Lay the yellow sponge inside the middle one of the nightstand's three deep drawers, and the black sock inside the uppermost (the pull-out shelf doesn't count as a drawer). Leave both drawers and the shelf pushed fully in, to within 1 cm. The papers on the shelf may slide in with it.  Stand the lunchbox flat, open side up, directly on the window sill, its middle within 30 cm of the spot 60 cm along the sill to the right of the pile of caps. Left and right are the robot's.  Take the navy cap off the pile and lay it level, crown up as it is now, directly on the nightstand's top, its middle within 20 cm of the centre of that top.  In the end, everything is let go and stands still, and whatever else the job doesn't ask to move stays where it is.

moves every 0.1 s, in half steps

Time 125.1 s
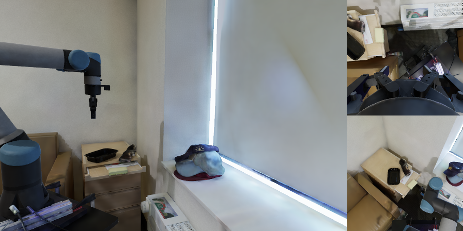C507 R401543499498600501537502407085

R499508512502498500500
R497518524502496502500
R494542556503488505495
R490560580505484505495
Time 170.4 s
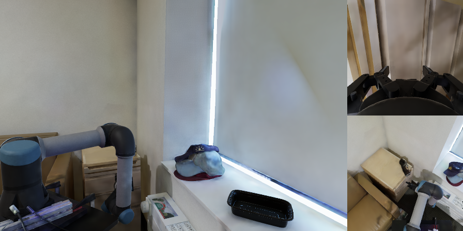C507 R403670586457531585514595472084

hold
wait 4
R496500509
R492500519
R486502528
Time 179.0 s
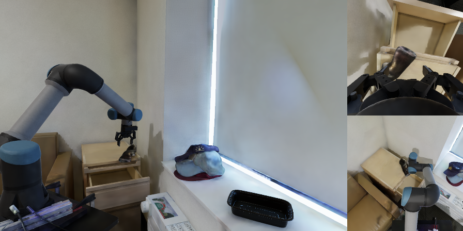C507 R415607606488598513417498444084

R510516648502564509500
R508516645502564509500
R509516635500560508500
R507516623500554508500
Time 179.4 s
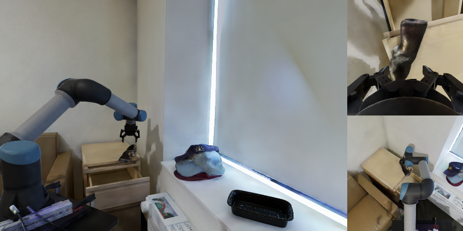C507 R417609631490598518402493480084

R505514589501538506500
R501512560501524504500
R498508526500510502500
R497506512
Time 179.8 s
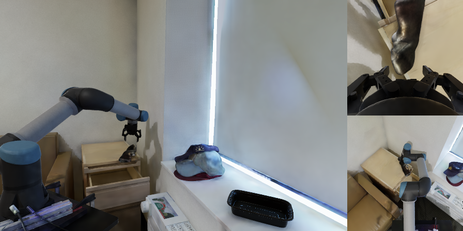C507 R418610641490598520401491495084

R497506503
R497504503
R497504503
R498504502
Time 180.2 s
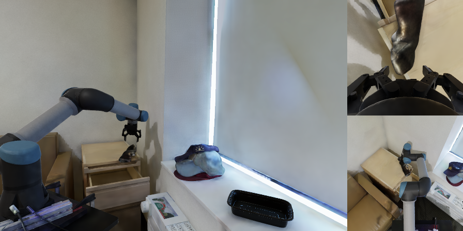C507 R418610641490598520401491495084

hold
hold
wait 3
R503512507500502500500
R503524513500504500500
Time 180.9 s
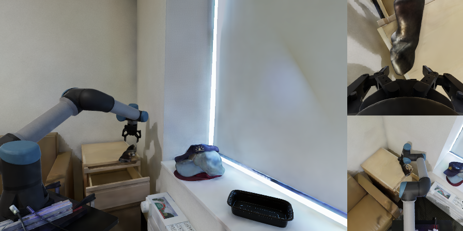C507 R418612642490598520401491495084

R505554522502506498500
R502576527502506498500
R501580523
R496566518
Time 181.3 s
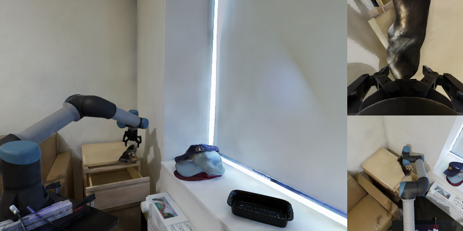C507 R418624646491597521400491498084

R498544510
R498534508
R499516504500502500460
R500508502500502500460
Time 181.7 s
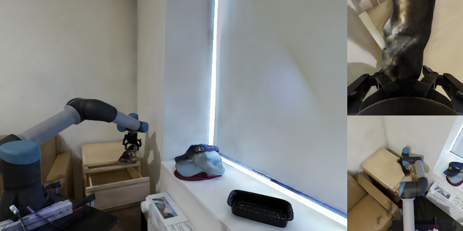C507 R418630647491597521400491499077

R500500500500500500460
R502500500500500500460
R502500498498500500460
R502500498498500500460
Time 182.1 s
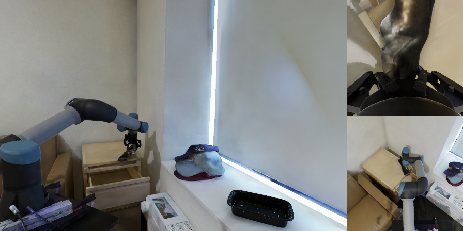C507 R418630647491597521400491499050

R502500498500500500460
R500500500500500500460
hold
hold
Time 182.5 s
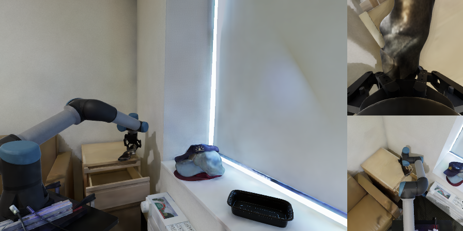C507 R418630647491598520400491499050

hold
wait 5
R501484494
R502468490
R505430479
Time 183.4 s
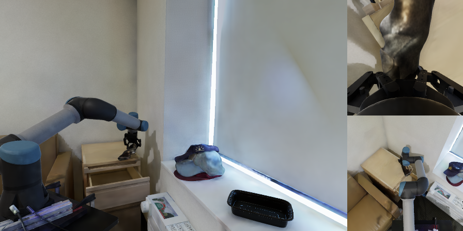C507 R418627646491598520400491499050

R508404473
R508410473
R506434481
R504466491
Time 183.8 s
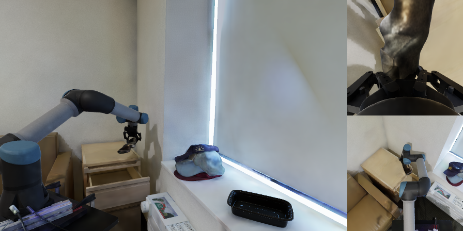C507 R419613642491598520400491499050

R503482497
R502494498
R502494500
R502494500
R502496500
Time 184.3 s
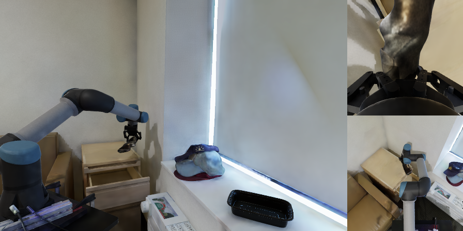C507 R419612642491598520400491499050

hold
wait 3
R494498488500492500490
R491498475500484500490
R478500444500462500490
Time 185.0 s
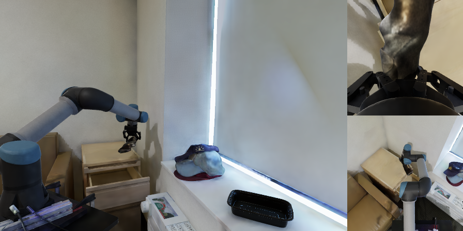C507 R418612639490598519401491492050

R471500422502446500490
R461500401502430500490
R460500397500426500490
R458500394500422500490
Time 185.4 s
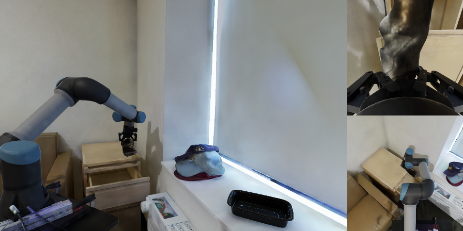C507 R411612621482597514413491451050

R460500397500422500490
R461500399500422500490
R463500401500422500490
R463502401500422500490
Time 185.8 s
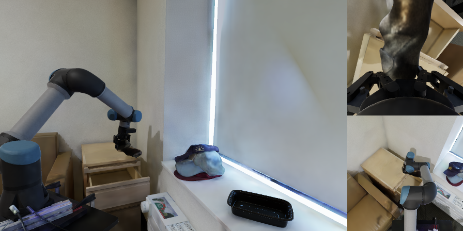C507 R404612603478597504447491416049

R463502401500422500490
R463502399500422498490
R461502399500422500490
R458502394498422500490
